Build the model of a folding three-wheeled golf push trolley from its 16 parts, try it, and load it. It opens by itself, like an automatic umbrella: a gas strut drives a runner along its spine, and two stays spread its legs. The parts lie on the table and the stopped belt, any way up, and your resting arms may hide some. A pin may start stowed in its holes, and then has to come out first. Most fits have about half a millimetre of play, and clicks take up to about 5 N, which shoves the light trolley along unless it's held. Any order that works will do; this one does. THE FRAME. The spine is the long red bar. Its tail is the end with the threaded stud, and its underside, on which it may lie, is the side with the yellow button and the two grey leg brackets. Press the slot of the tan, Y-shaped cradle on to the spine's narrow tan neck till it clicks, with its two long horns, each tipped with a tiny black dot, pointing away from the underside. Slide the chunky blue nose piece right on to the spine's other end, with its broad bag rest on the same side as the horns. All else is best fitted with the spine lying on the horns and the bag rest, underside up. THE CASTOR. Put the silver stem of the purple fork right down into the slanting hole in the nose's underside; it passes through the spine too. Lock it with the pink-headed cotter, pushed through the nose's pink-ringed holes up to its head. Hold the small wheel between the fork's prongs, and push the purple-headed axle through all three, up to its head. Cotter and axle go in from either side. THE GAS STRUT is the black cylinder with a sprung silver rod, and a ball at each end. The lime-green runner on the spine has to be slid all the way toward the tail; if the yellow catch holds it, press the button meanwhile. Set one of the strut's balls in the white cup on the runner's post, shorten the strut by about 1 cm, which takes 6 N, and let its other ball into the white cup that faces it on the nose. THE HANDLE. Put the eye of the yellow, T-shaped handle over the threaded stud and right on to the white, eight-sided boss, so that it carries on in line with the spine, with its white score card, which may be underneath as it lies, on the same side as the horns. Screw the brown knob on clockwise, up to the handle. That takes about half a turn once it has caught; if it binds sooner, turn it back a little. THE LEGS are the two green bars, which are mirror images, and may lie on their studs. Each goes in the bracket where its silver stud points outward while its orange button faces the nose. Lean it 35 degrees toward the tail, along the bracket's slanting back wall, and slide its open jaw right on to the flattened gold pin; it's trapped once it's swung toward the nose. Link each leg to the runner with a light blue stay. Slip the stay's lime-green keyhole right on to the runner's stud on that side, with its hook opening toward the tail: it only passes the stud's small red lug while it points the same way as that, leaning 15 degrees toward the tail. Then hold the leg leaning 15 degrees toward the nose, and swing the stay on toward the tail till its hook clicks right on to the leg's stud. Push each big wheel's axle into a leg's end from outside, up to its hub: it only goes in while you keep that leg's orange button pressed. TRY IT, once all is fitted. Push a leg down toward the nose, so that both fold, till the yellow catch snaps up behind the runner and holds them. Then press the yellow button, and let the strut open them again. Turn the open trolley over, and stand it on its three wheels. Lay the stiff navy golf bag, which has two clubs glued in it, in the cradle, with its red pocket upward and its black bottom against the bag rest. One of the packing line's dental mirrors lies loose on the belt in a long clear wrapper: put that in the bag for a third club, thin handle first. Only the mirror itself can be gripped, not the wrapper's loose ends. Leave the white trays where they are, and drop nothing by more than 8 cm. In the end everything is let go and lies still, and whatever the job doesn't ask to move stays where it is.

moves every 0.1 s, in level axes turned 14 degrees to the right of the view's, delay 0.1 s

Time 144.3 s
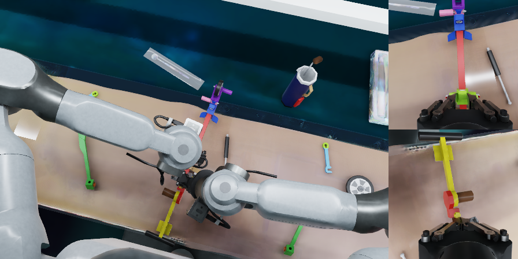C559 R489682286463593509411462526003e606595284 L491680309503597524598501483022e402575296

L493465496503505488500
L488461497505508478500
L477461496506509475500
L475462494508511475500
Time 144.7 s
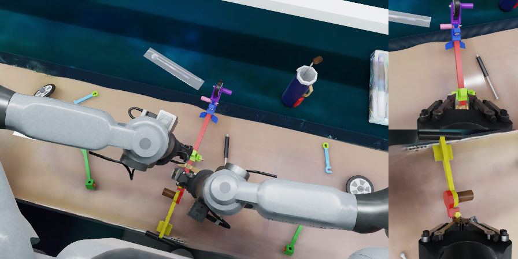C559 R489683286464593509411462526003e606595284 L488666308526593527595481474023e383570279

L468466494511511477500
L465470495512511478500
L461476494515513482500
L455482495518514486500
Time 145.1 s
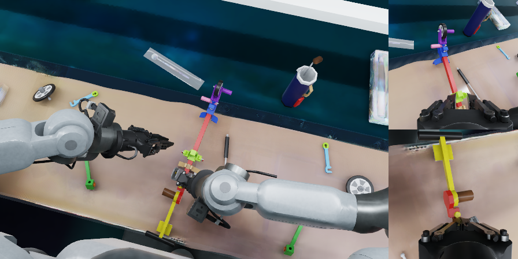C559 R489683286464593509411462526003e606595284 L477652307561572533576458451023e361569237

L453492494520515492500
L451500495521515497500
L455509493520516504500
L456516493519517509500
